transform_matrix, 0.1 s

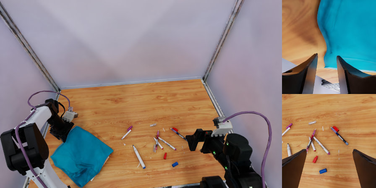R 194 -271 215, 90 16 -41, 6 -97 -25, 87. L 328 425 36, -2 0 -100, -48 -88 1, 37. Camera -46 -12 830, 64 -4 -77, -9 -100 -2
right matrix: 0.438 0.056 0.897 0.194 -0.200 -0.967 0.159 -0.271 0.876 -0.249 -0.412 0.215; gripper: 0.087
left matrix: 0.878 -0.478 -0.016 0.328 -0.478 -0.878 -0.001 0.425 -0.014 0.008 -1.000 0.036; gripper: 0.037

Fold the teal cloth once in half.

right matrix: 0.438 0.057 0.897 0.194 -0.200 -0.967 0.159 -0.271 0.877 -0.249 -0.412 0.215
left matrix: 0.879 -0.476 -0.014 0.329 -0.476 -0.880 0.000 0.425 -0.012 0.006 -1.000 0.030; gripper: 0.036
